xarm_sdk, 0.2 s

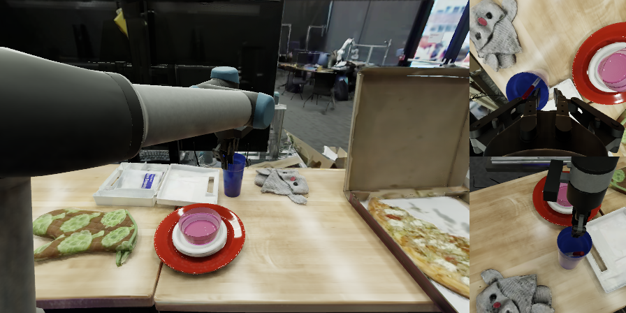R 637 7 153, 9 -1 -100, -98 17 -9, 28. Camera 2 -239 535, 84 29 -47, 35 -94 4
arm.set_servo_cartesian([636.6, 6.7, 152.7, -174.8, 0.1, -99.9])
arm.set_gripper_position(277)

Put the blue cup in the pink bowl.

arm.set_servo_cartesian([636.0, 6.5, 147.5, -174.8, 0.1, -100.0])
arm.set_gripper_position(0)
